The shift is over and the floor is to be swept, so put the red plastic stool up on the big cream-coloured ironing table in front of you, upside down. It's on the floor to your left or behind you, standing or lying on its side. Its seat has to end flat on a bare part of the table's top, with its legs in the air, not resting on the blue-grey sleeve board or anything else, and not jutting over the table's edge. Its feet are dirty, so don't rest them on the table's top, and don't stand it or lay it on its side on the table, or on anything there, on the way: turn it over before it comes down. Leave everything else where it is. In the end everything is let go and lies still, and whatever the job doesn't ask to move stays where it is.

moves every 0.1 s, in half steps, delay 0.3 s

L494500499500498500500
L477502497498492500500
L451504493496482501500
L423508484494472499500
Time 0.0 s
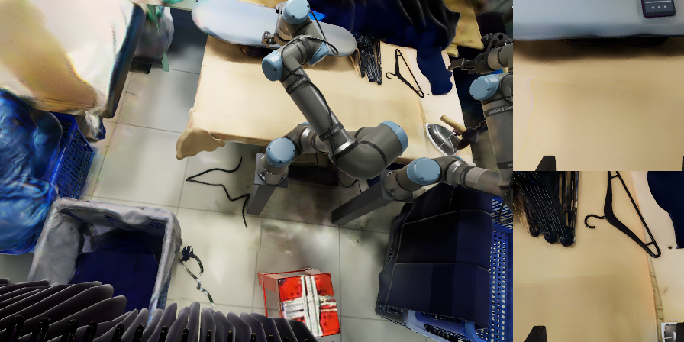C568 R741714455504587549600500492088 L551718468503589546600499495088

L396508476494462499500
L376510462492454499500
L358510447490446499500
L345510428488438498500
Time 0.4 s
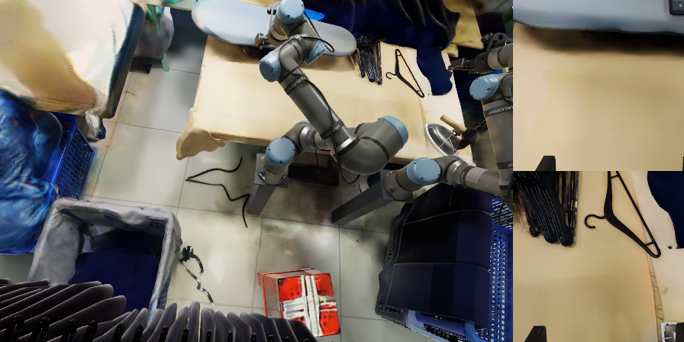C568 R741714455504587549600500492088 L542720466498590543600498508088

L338512407487432496500
L337514385487426496500
L340514360485422496500
L347514337485418496500
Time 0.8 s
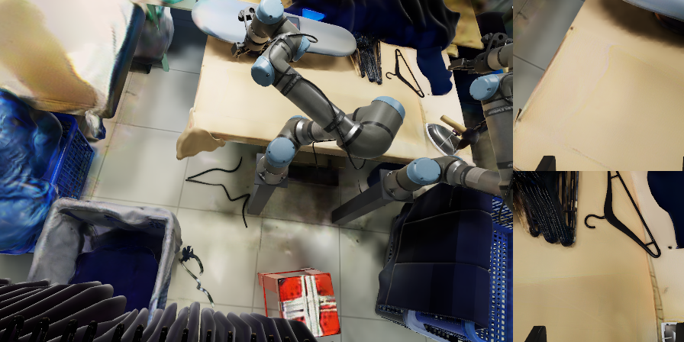C568 R741714455504587549600500492088 L516722455486593534591499541088

L360512315485416494500
L380512296487412494500
L404510281487412494500
L431510269487412494500
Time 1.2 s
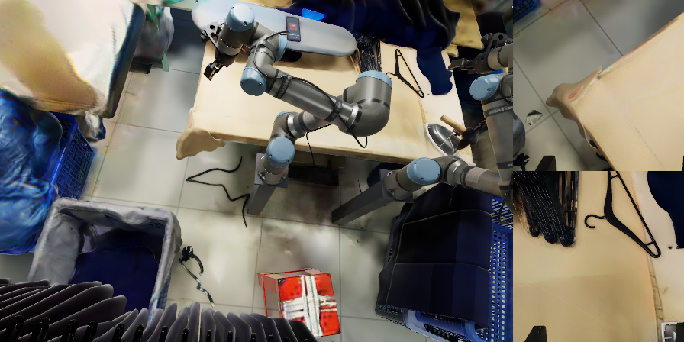C568 R741714455504587549600500492088 L487725429476596516560502580088

L458508261487412492500
L484506262487412490500
L511504266487414490500
L537502277487416492500
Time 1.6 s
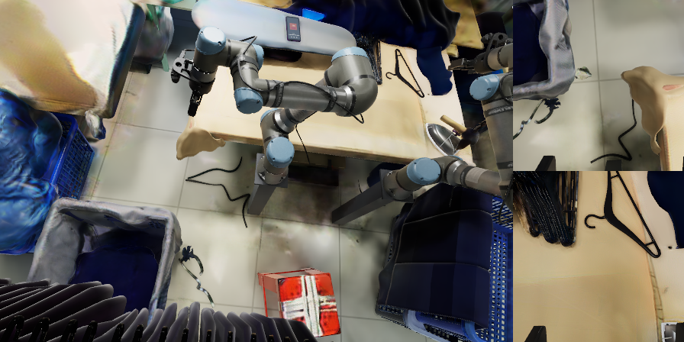C568 R741714455504587549600500492088 L471727389477597494509508599088

L559502290489420491500
L575500308491424491500
L586500327491430491500
L595498348491436491500
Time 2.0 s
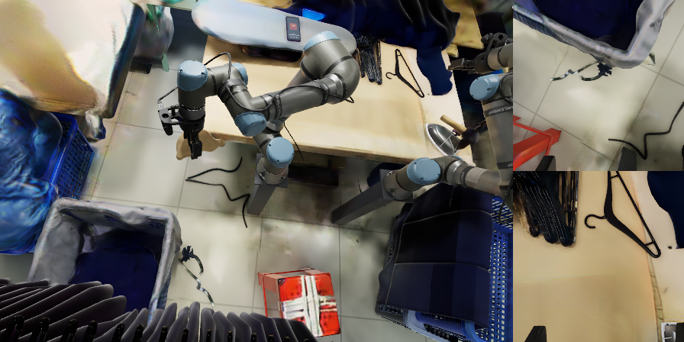C568 R741714455504587549600500492088 L473728348492597477457517589088

L596498370493442491500
L592496391495450493500
L583498414495456493500
L570498434495466495500
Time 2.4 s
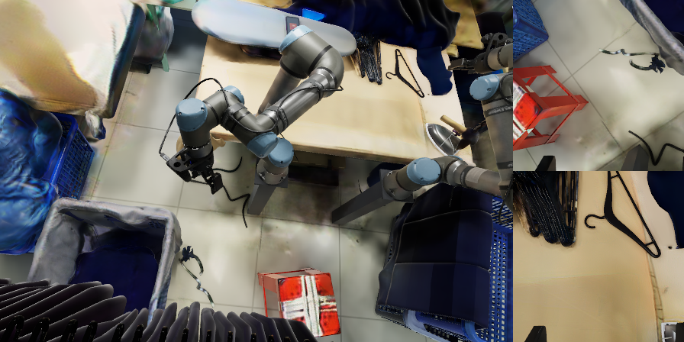C568 R741714455504587549600500492088 L489728317509595471425525561088

L552498455495474495500
L532496471498486498500
L514496486498492498500
L503498496
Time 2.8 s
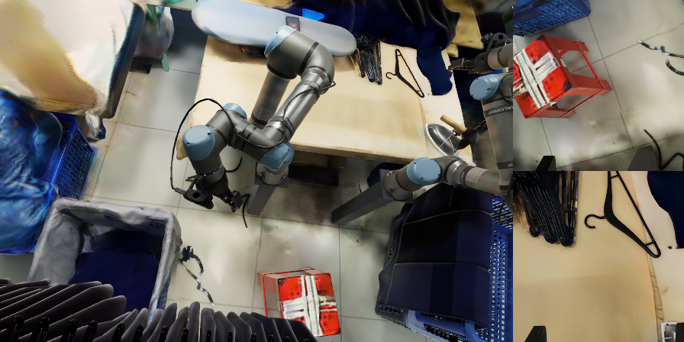C568 R741714455504587549600500492088 L504728302520594473413530539088

hold
hold
hold
L499504494500498502500
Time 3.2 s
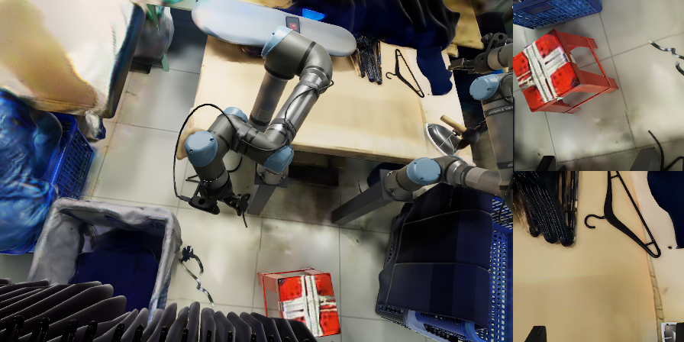C568 R741714455504587549600500492088 L507728300523594473412531534088

L501522478503492504500
L505550451505484505500
L516582425507474509500
L527608403510464511500
L546634389512454515500
L565658380512446517500
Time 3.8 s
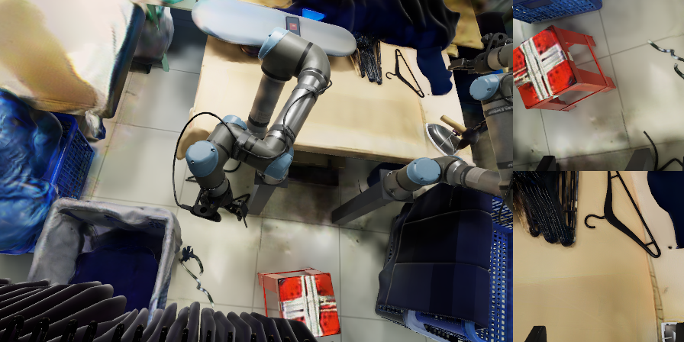C568 R741714455504587549600500492088 L507733294522594476409529529088

L589680381513440520500
L612698388513434522500
L637714405513428524500
L654722427512424527500
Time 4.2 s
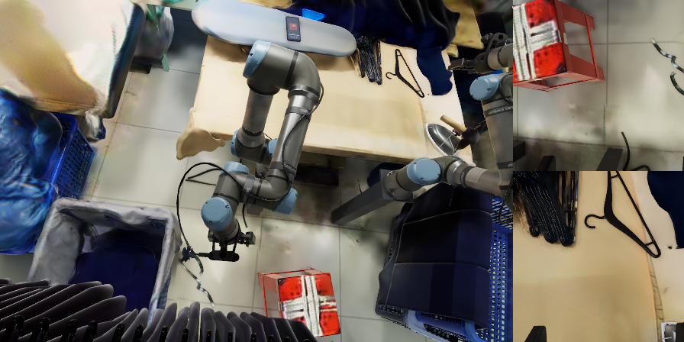C568 R741714455504587549600500492088 L516758274518598489402519503088

L666726456510420529500
L668724486508418531500
L664716518506414531500
L652702546506414531500
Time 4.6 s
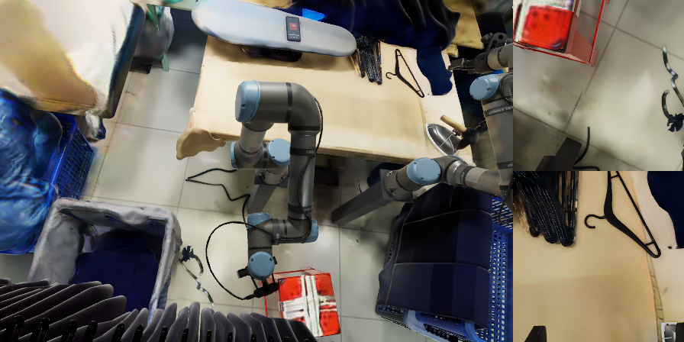C568 R741714455504587549600500492088 L541797258505600502409505460088

L634686567504414532500
L614666580502416532500
L591644589500418530500
L569620590500420528500
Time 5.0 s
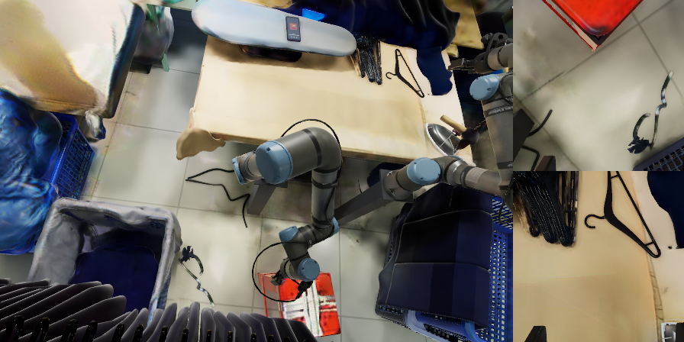C568 R741714455504587549600500492088 L570835261483599502443492418088

L548598586498424527500
L532576576496430527500
L521558566495436523500
L513542553495444521500
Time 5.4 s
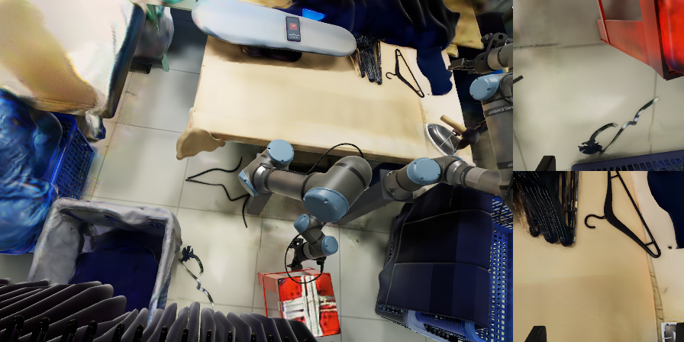C568 R741714455504587549600500492088 L586861277467594489493486401088

L508528541494452517500
L504516532494462515500
L503510522497472510500
L502506512499482506500
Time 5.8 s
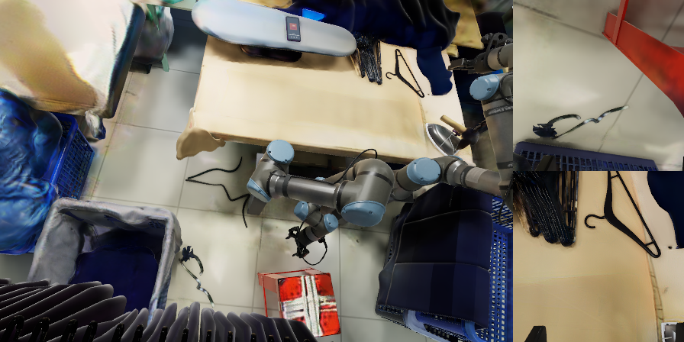C568 R741714455504587549600500492088 L590871288461588472533485407088

L501502504498492502500
hold
hold
hold
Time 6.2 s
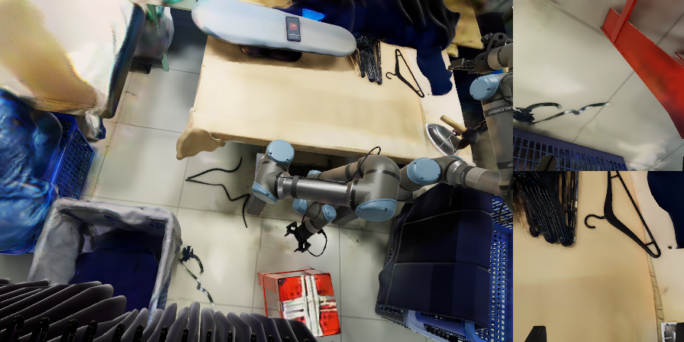C568 R741714455504587549600500492088 L590873292461585464549486414088

hold
L506502497
L520508487497496496500
L547516474493492493500
L571524460488488487500
L594530449483486482500
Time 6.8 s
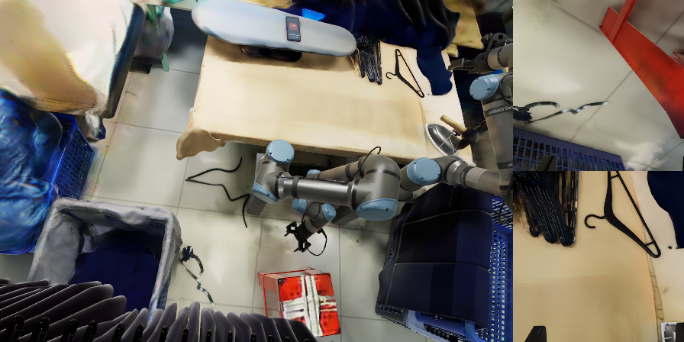C568 R741714455504587549600500492088 L591873292462585463550485415088

L611534441481482478500
L624536435477480477500
L630534432472478475500
L632532432468478472500
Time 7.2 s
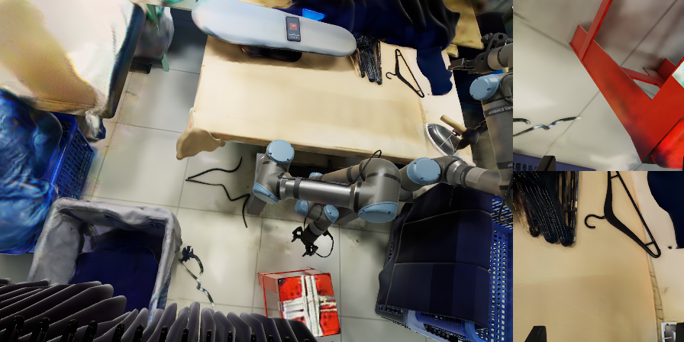C568 R741714455504587549600500492088 L604877284472584454554474420088

L628528434466480470500
L619524440464482471500
L606518447462484471500
L587514454460486469500
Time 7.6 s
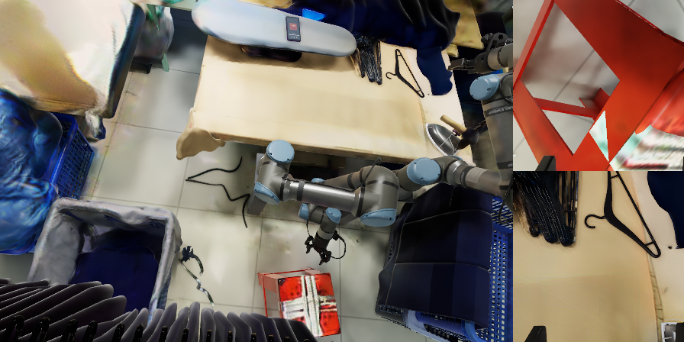C568 R741714455504587549600500492088 L628883272493577437558451434088

L566510465458490469500
L541510472459494467500
L516508484462498469500
L490510489463502469500
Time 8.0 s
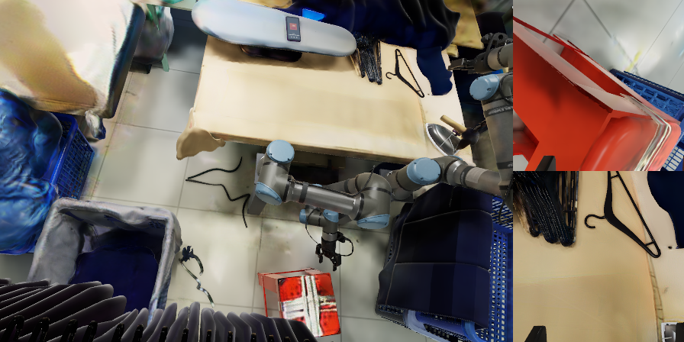C568 R741714455504587549600500492088 L646886262514559420551427455088

L467514498466506470500
L448520503468508470500
L430524507472508471500
L419528511476510473500
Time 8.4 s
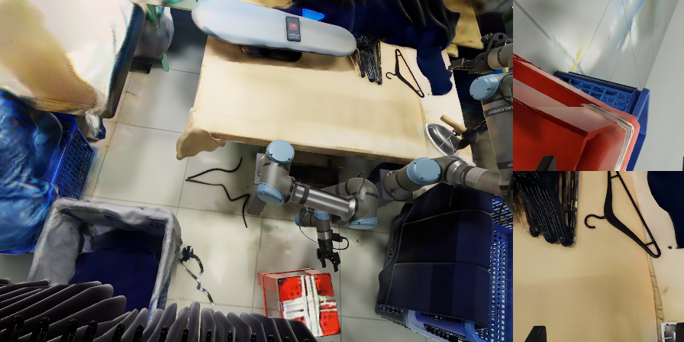C568 R741714455504587549600500492088 L649888259524534409535410476088

L411530512481512476500
L409532514483512478500
L411534512487510480500
L421532513489508481500
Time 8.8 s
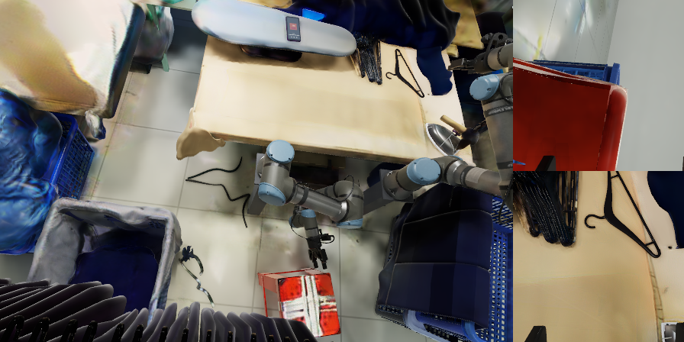C568 R741714455504587549600500492088 L636892261522513403517402491088

L435528509494508485500
L451522509495506491500
L468514504497504494500
L486506502
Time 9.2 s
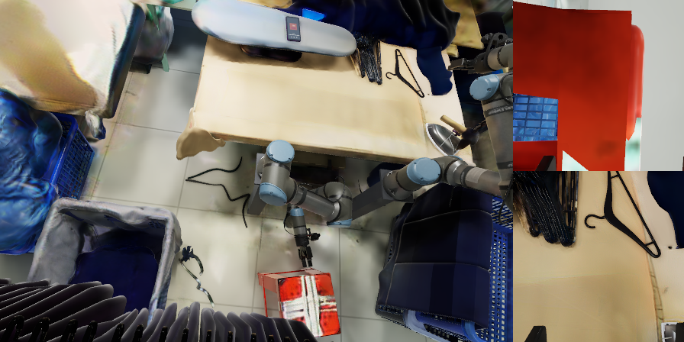C568 R741714455504587549600500492088 L620898263517502401504400498088

hold
hold
hold
hold
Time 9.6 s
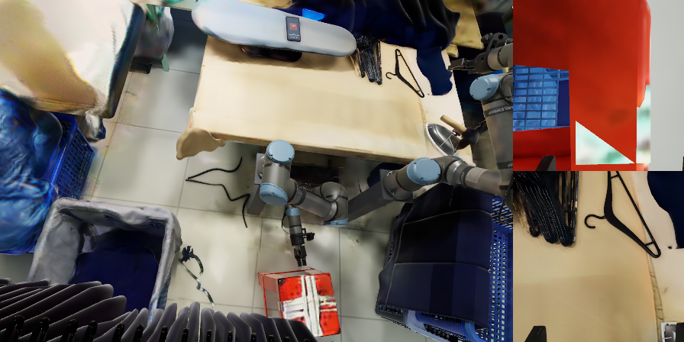C568 R741714455504587549600500492088 L615900264515500401500400500088

L505502489
L507502477500502500500
L510502468
L510500468500504500500
L510500468
L510500468500504498500
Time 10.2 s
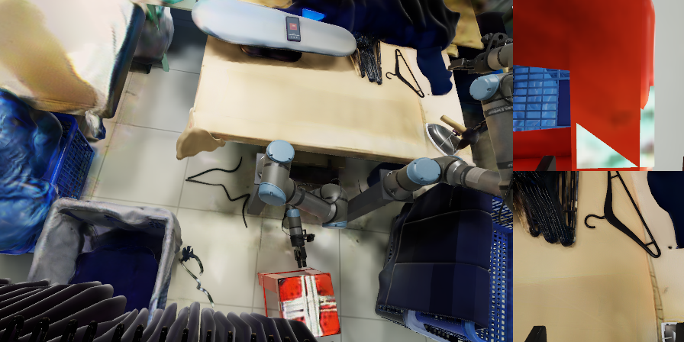C568 R741714455504587549600500492088 L615901261514500401500400500088

L510500468
L508500471
L506500471
L505498477
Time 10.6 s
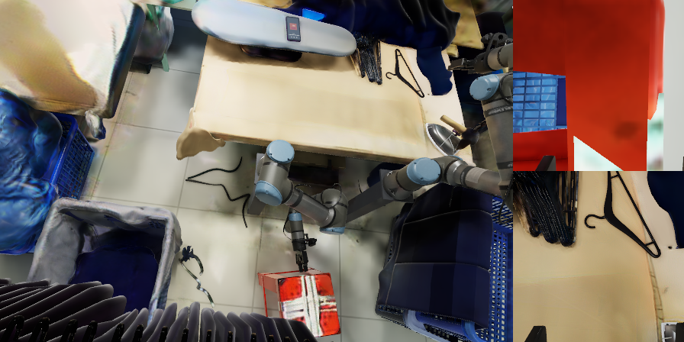C568 R741714455504587549600500492088 L617901256512500401500400500088

L505498479
L506498483
L506498481
L504498483
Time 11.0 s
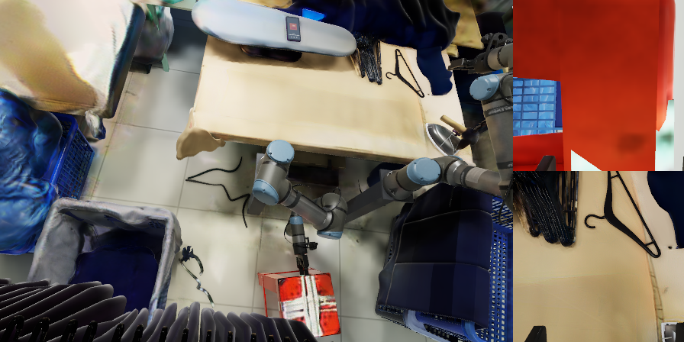C568 R741714455504587549600500492088 L617901251512500401500400500088

L504498483
L504500485
L504498487
L505498489
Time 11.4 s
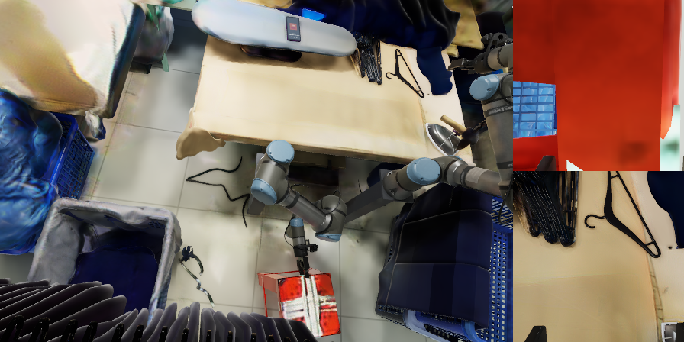C568 R741714455504587549600500492088 L618901248512500401500400500088

L505498489
L503498490
L503498490
L503498492
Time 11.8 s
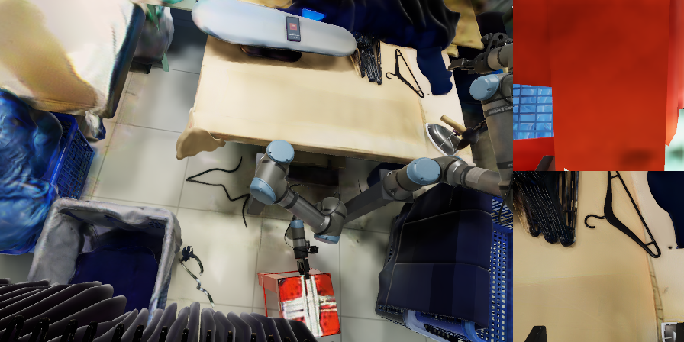C568 R741714455504587549600500492088 L618901246512500401500400500088

L503500492
L503498494
L503498494
L503498494
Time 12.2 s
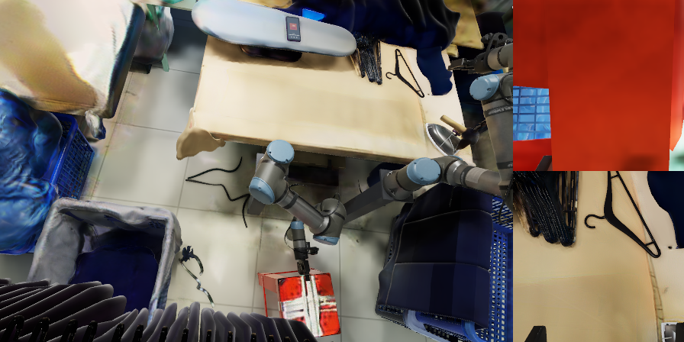C568 R741714455504587549600500492088 L618901244512500401500400500088

L503498494
L503498494
L503498494
L503498494
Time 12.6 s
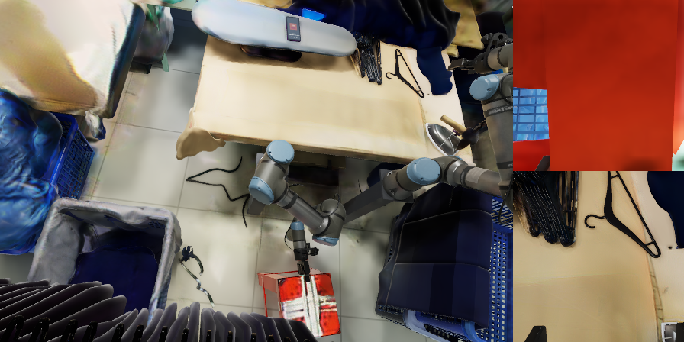C568 R741714455504587549600500492088 L618901243512500401500400500088

L503496496
L504492497
L502494500500500500460
L502496500500500500460
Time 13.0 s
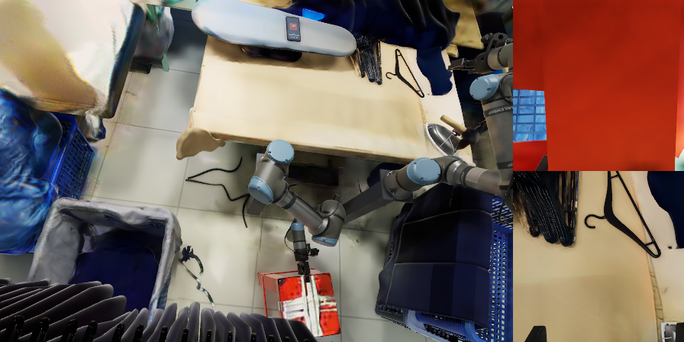C568 R741714455504587549600500492088 L618901242512500401500400500088

L502498500500500500460
L502498500500500500460
L502498500500500500460
L502498500500500500460
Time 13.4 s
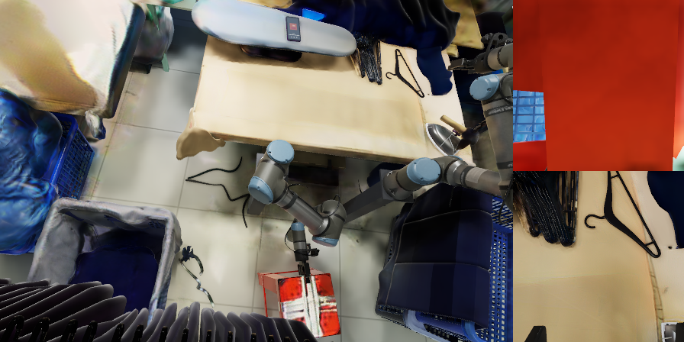C568 R741714455504587549600500492088 L619900242512500401500400500076

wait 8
L497490494504498501490
L495480491508496501490
L492468483514496502490
L489464481518496502490
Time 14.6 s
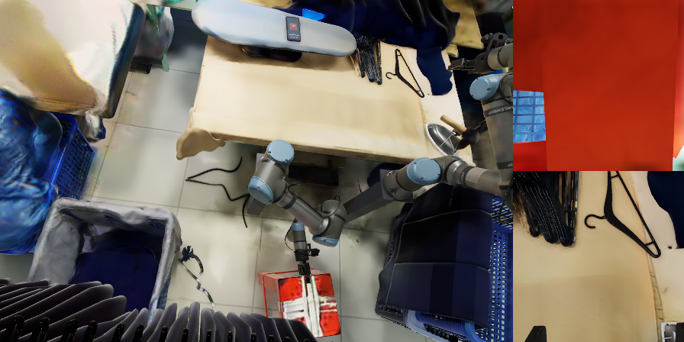C568 R741714455504587549600500492088 L619900242512500401500400500076

L489458475523496503490
L491456475523494503490
L494458473525496503490
L496458470527496502490
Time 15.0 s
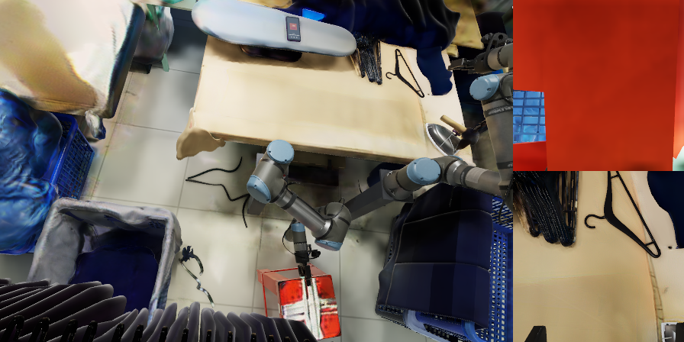C568 R741714455504587549600500492088 L618894239514509402501400491076

L498462470527498504490
L498464470527496504490
L500472472525498503490
L500476472525498503490
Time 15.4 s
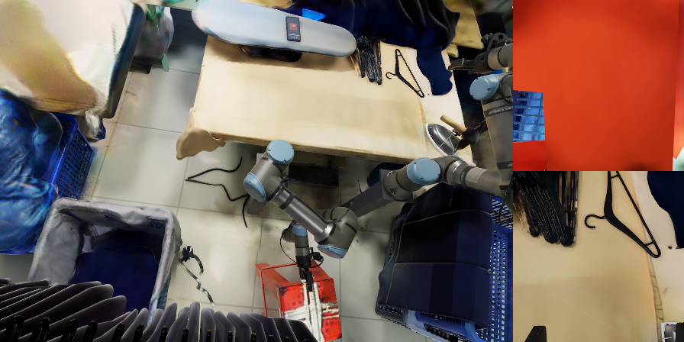C568 R741714455504587549600500492088 L617887234517525405504403475076

L501482476521500503490
L499486480521500503490
L500492486512500502490
L501496490508500501490
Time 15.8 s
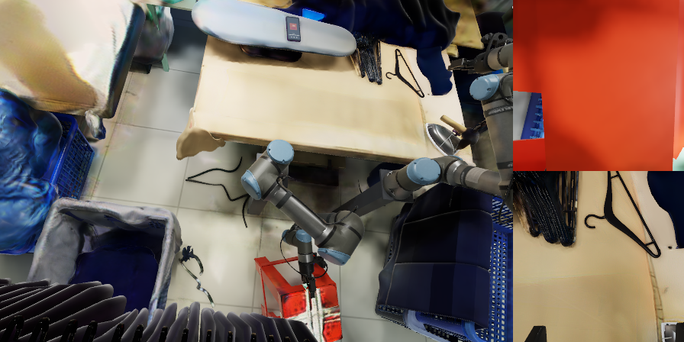C568 R741714455504587549600500492088 L617881229518540410507409460077

L499500494504500499490
L499498494506502499490
hold
L500500498
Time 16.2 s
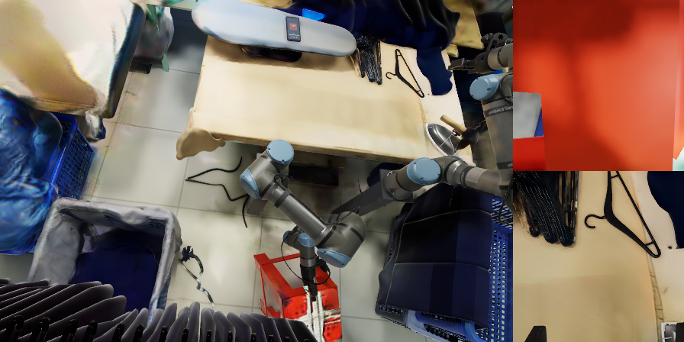C568 R741714455504587549600500492088 L617880227517548414508412453077

L497500496502500502490
L497500496
hold
hold
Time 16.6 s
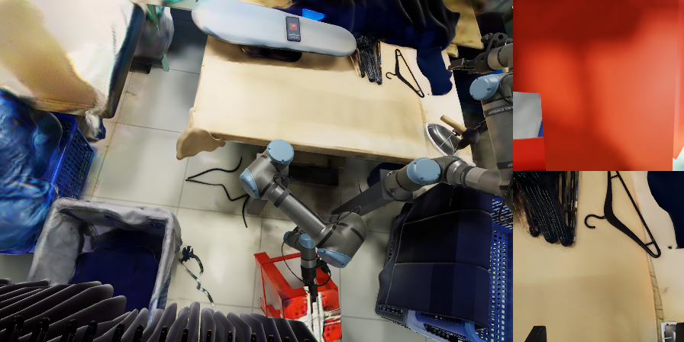C568 R741714455504587549600500492088 L617880227517549415508413451077

hold
L496498503516500502490
L497496506533502504490
L496494513547502506490
L498494514547500506490
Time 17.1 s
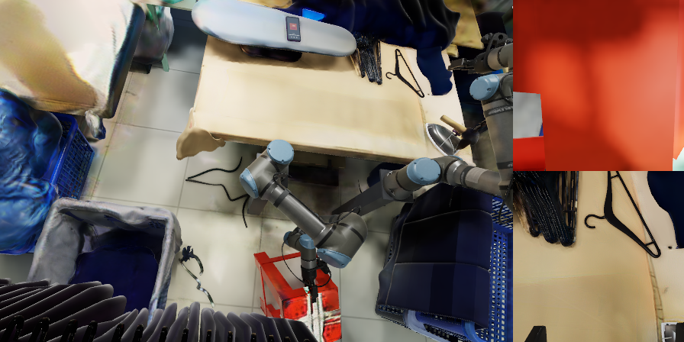C568 R741714455504587549600500492088 L617880226517551416509414450077

L498488514545500506490
L500486512543500506490
L490478499527488504490
L480474485510474501490
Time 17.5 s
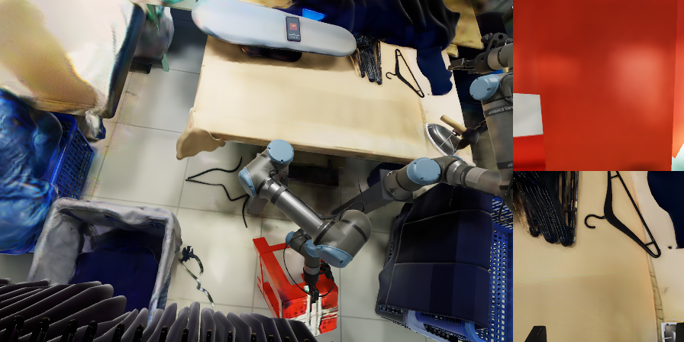C568 R741714455504587549600500492088 L616879228514572432511431429077

L469466482500462500490
L470462486500460500490
L466454499504458501490
L462454505504458501490
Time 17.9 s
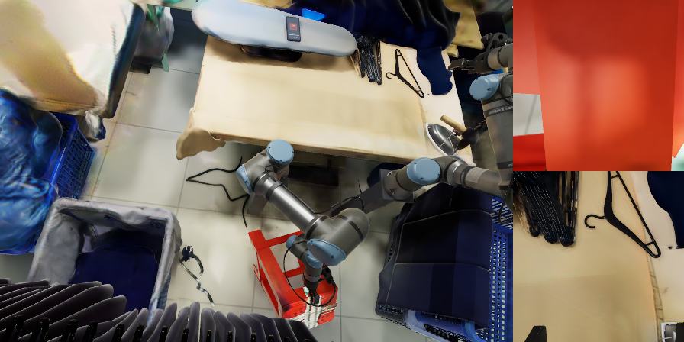C568 R741714455504587549600500492088 L614875228518582446520443420077

L456448520506458503490
L453446528507460505490
L450438545509460507490
L446434552509460509490
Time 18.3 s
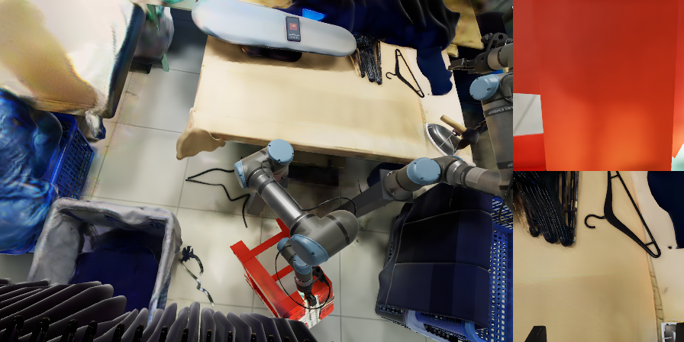C568 R741714455504587549600500492088 L607868228530583454541445427077

L442428564511460509490
L439424571512460511490
L436422579512462513490
L436422579510464515490
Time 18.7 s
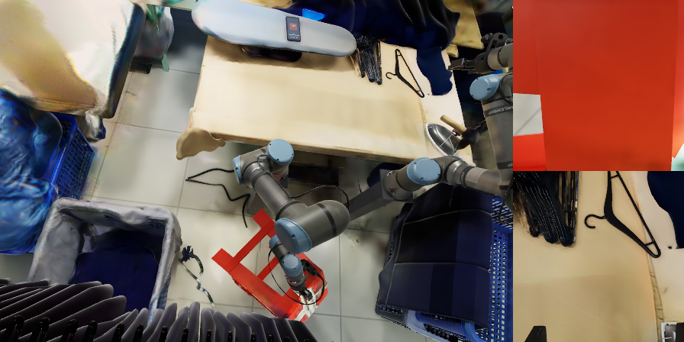C568 R741714455504587549600500492088 L598857236536587467561451437077

L434422580508468513490
L434422578508470513490
L431422576508470511490
L431424574506472513490
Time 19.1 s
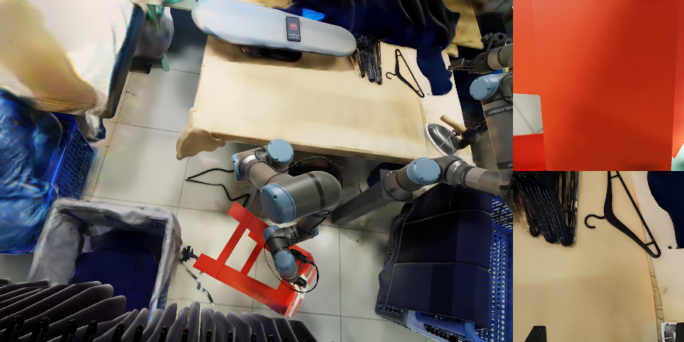C568 R741714455504587549600500492088 L586843250535592482578461451077

L429422572504472512490
L427422572504474512490
L424422569503474510490
L422424567504476512490
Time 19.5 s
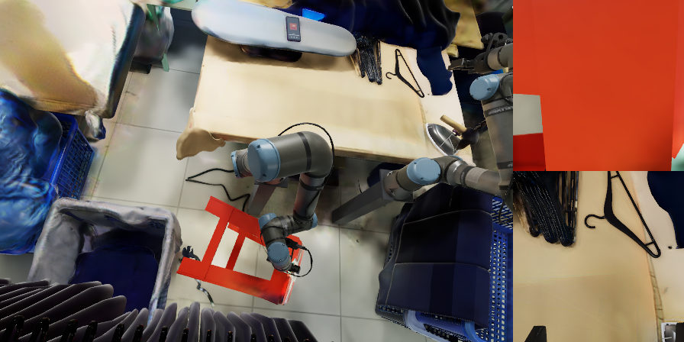C568 R741714455504587549600500492088 L574829264530595492588469465077

L422424565503478510490
L420424563503478510490
L419422561501478508490
L419422559499478508490
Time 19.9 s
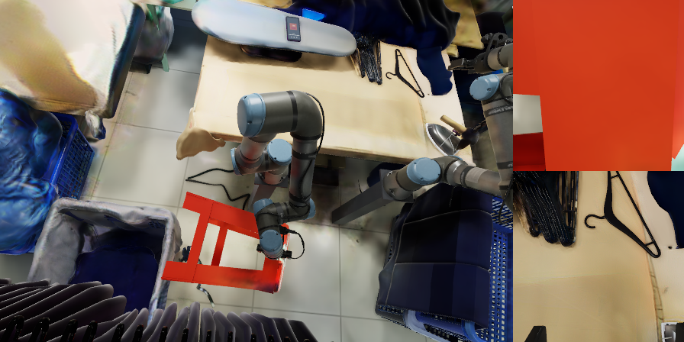C568 R741714455504587549600500492088 L560815276524597498595476479077

L419422561499480508490
L419422561501482506490
L419422561501482506490
L421422561501482506490
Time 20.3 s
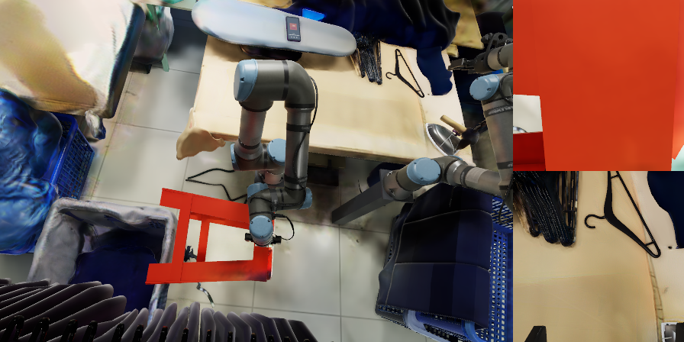C568 R741714455504587549600500492088 L545801288518598502598482492076

L422422565499482506490
L424422567499484506490
L427422570499484506490
L429422570499486508490
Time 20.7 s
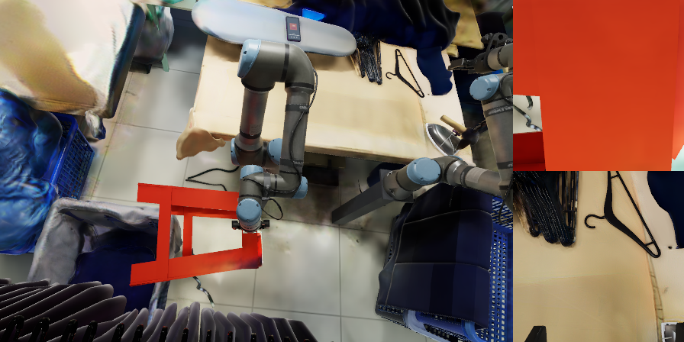C568 R741714455504587549600500492088 L531787299514599504599486503076

L433420576499486506490
L436420577499486506490
L442420582499486506490
L446422582499488508490
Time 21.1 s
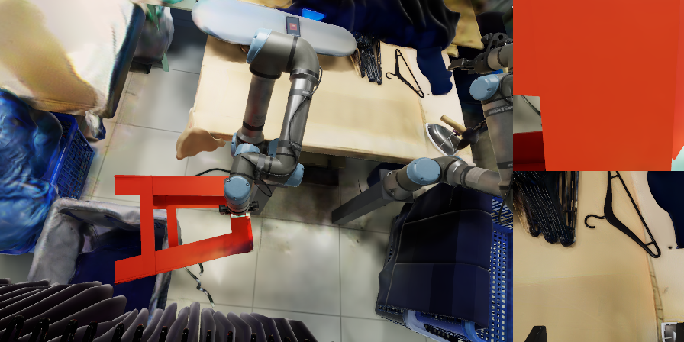C568 R741714455504587549600500492088 L517773312509599505599490513076

L453422589499490508490
L458420590499492506490
L466420595499492506490
L473420597497492506490
